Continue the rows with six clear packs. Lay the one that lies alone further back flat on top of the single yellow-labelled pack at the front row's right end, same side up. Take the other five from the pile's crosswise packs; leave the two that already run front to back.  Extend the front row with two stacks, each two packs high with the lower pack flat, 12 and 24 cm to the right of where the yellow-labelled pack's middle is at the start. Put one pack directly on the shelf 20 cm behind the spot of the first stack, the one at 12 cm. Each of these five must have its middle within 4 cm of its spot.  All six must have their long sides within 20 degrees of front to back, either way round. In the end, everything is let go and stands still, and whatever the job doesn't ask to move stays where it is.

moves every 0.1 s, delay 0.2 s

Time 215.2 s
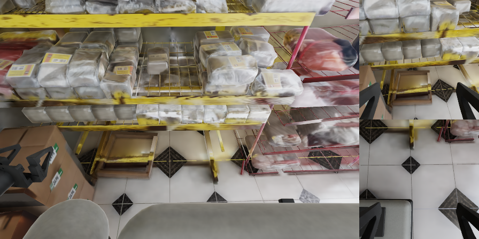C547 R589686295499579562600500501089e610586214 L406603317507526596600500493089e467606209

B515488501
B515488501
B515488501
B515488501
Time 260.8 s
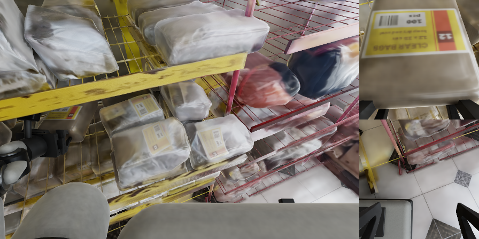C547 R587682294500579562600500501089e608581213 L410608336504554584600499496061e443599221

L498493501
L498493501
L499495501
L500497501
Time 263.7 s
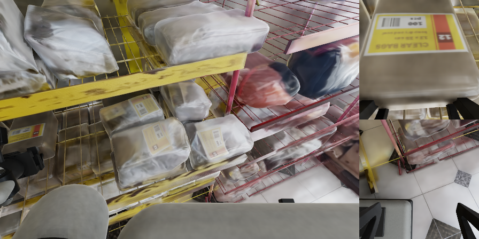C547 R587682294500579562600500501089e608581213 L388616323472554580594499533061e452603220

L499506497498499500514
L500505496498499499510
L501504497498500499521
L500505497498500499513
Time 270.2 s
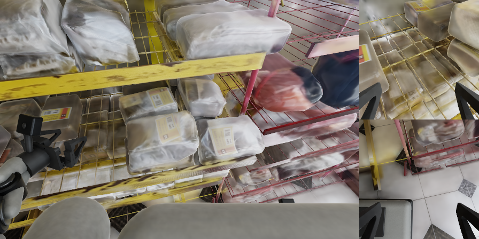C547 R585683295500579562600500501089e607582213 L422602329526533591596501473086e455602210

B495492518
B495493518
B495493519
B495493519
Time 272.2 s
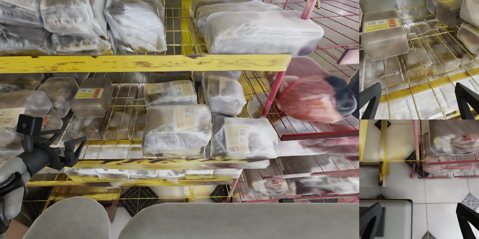C547 R586683295501579562600500500089e606583213 L423602332527533590596501471086e455602212

B496494513
B497496508
hold
hold
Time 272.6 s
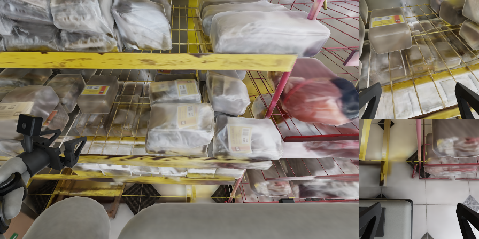C547 R586683293500579562600500500089e606583211 L422602329527533591596501471086e454602210

hold
hold
L504500503499503500500
L508500506500506500500
L516499514500512500500
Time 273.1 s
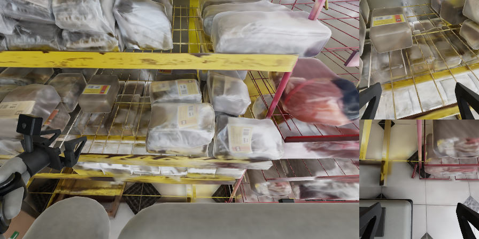C547 R586683295500579562600500500089e606582214 L423602331527533590596501471086e453602213

L521498520500516500500
L525496525500519500500
L526496526501520501500
L526497526501521501500
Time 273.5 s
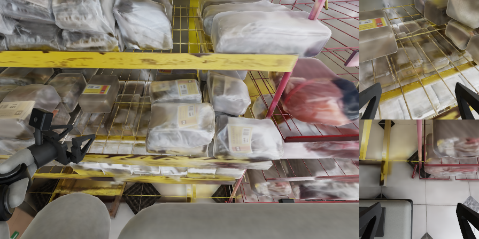C547 R586683295500579562600500500089e606582214 L431603338545533583588499452086e446601218

L526497525500521501500
L525496525500520501500
L525495526501520501500
L525496526501520501500
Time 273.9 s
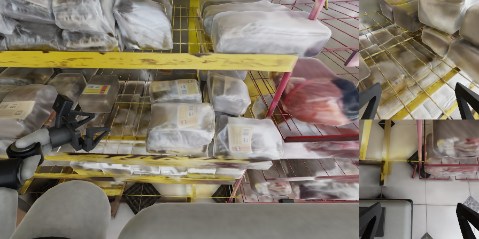C547 R586683295500579562600500500089e606582214 L442603347567533566571499429086e435597229

L524495525501520501500
L524494525501521501500
L523494526501520501500
L520493527502519501500
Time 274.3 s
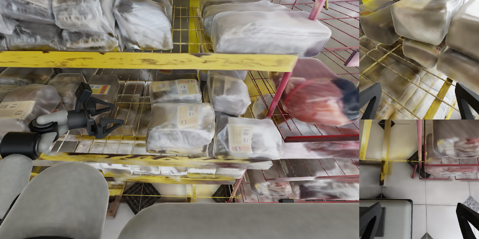C547 R586683295500579562600500500089e606582214 L453604356584532544547498412086e427591245

L517491525502517501500
L511491520502512501500
L510491517502509501500
L511494514501508500500
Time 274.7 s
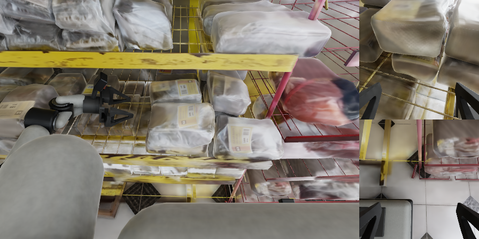C547 R586683295500579562600500500089e606582214 L460603365591534524525499403086e424585261

L510496511501508499500e500485523
L507494510502506499500e498483520
L505494508501505500500
L502494507501503500500
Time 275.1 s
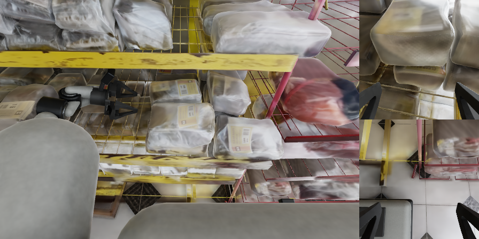C547 R586683295500579562600500500089e606582214 L465603369594533514515499401086e425581270

L504496506501504500500
L506499505500504500500e501488513
L507499506500504500500e500485515
L503494506501503499500
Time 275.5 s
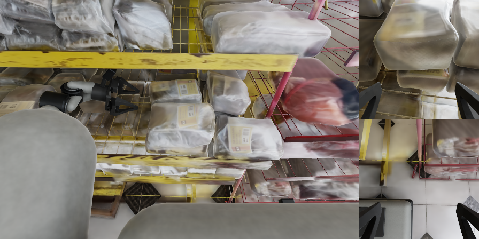C547 R586683295500579562600500500089e606582214 L465603371594534509510499400086e425577275

L498493505
L500495502
L501497501
L501497501
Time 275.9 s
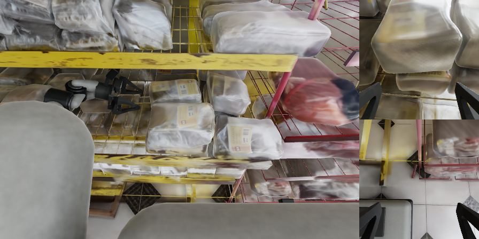C547 R586683295500579562600500500089e606582214 L466603372594534506507499400086e425575278

L501498501
L501498500
L500498500
hold
hold
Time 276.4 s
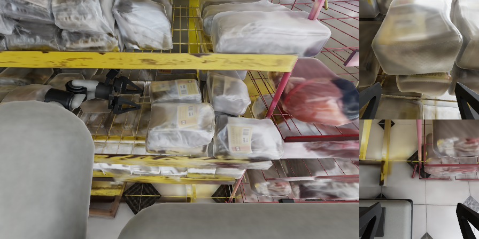C547 R586683295500579562600500500089e606582214 L466603372594533506507499400086e425575278

L507497501
L513495502500500502500
L523494503
L527496502
L519500502e497492502
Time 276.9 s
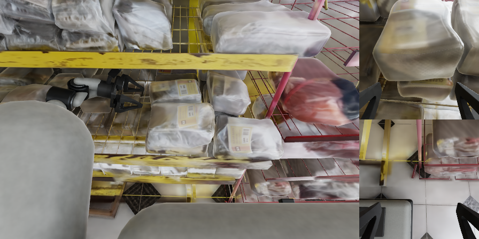C547 R586683295500579562600500500089e606582214 L471600373594533507507500400086e426574278

L515501502500500502500e497491503
L513499502
L506500502
L504499502500499501495
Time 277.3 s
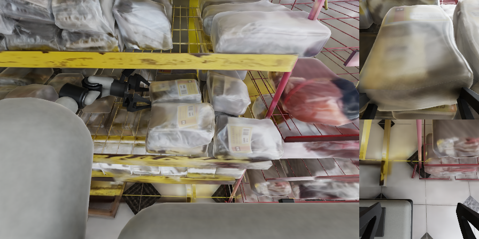C547 R586683295500579562600500500089e606582214 L479600373594534506506500400086e426573279

L504502501499499501495
L505502501499499501476
L504502500500500501480
L503502500500500502468
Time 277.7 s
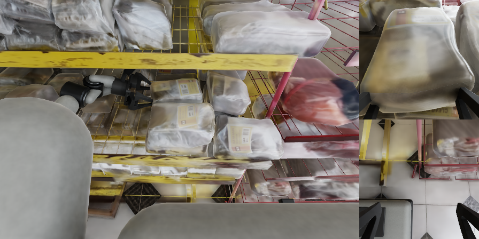C547 R586683295500579562600500500089e606582214 L480600373594534506507500400072e426573279

L503502500500500502476
L503502500500500501460
L501502500499500501460
L501502500499500501460e498495501
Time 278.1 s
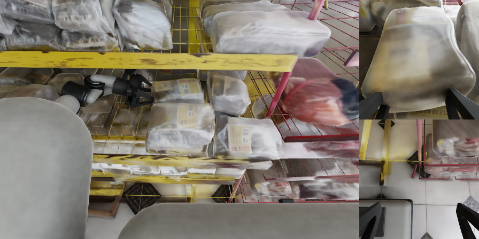C547 R586683295500579562600500500089e606582214 L480600374594534507507500400060e426573279

L501502500
L500502500
L497500499500499498490
L496498500500499496490
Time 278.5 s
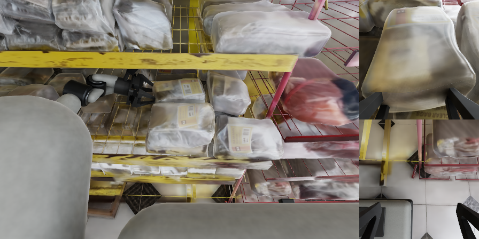C547 R586683295500579562600500500089e606582214 L482600374594535506506500400060e426572280

L494497499500500493490
L491495499501500491490
L492494500501499491490
L496493500500500492490
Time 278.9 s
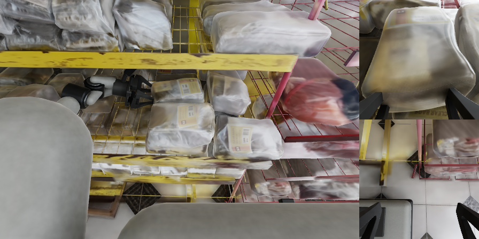C547 R586683295500579562600500500089e606582214 L479600373596529506506500400060e426574279

L498493501500500496490
L500493501e498495502
L500494501
L500492502
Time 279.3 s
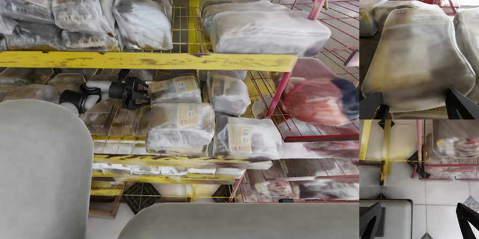C547 R586683295500579562600500500089e606582214 L478600373597523506507498400060e427575279

L500492502
L500492503
L500493502
L500495502
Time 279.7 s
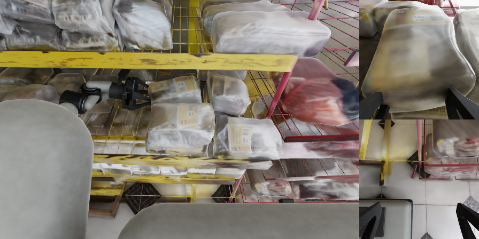C547 R586683295500579562600500500089e606582214 L478600372597523506507498400060e426575279

L500496501
L500498501
hold
hold
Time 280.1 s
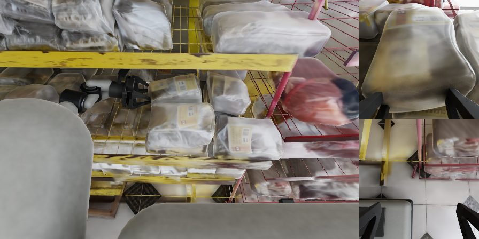C547 R586683295500579562600500500089e606582214 L478599373597522506507499400060e426574278

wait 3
L497500499501498499490
L494500500501495498490
L486501499501489497490
L479501499501484496490
L474503496500481496490
L473505493499481497490
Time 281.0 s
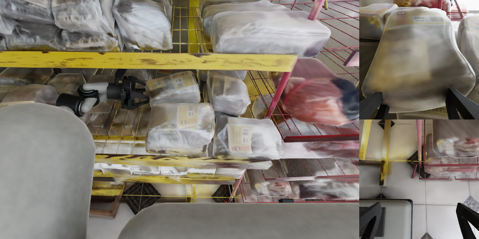C547 R586683295500579562600500500089e606582214 L474598374596517520520501402060e423575273

L472506487499481498490
L470506484499480499490
L470506480499480500490
L471507478499481501490
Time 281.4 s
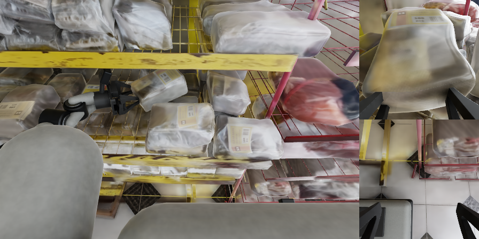C547 R586683295500579562600500500089e606582214 L462597371587513547547501412060e417576259

L473508477498481501490
L473509477498481500490
L474511476497481500490
L472512475497481500490
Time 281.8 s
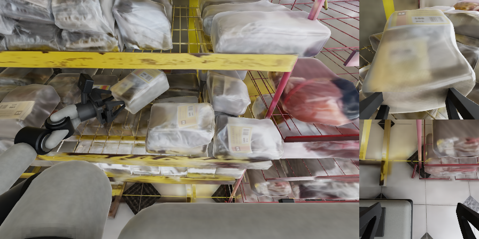C547 R586683295500579562600500500089e606582214 L450596365570513570570502429060e414575242

L473511473497482499490
L474510471497484499490
L479509474497487500490
L479508473497488501490e528520467
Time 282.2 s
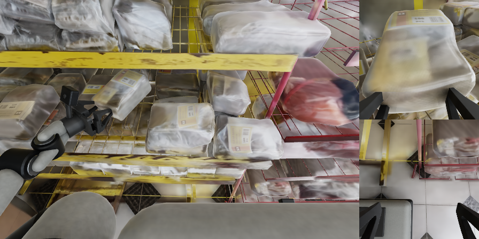C547 R586683295500579562600500500089e606582214 L439599356551516584585500448060e419580227

L478507471497488501490e533521467
L475506469498487502490
L483506478498491501490
L483508479497491502490e526512482
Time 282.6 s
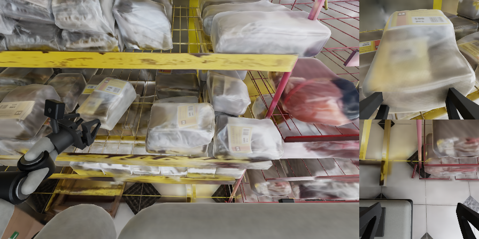C547 R586683295500579562600500500089e606582214 L430601345537519591593499463060e429587215

L479508476497489502490e532515482
L473507473497487502490
L472513478497486502490
L474517484497487502490e526513495
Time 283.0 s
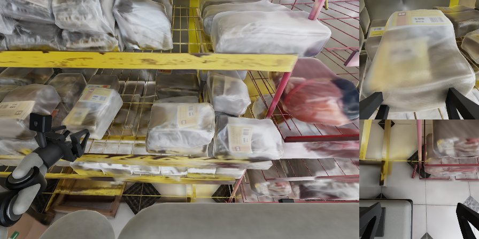C547 R586683295500579562600500500089e606582214 L422604337523522595597498477060e439591208

L478515489497489502490e526516500
L484513495498492500490
L491510500499495501490
L491510501499496502490
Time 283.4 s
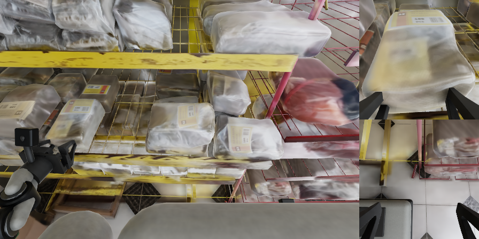C547 R586683295500579562600500500089e606582214 L413611332508526596600498492060e446595206

L494506500499497502490e513510506
L496505500e516511507
L500504500
L501505500499501501490
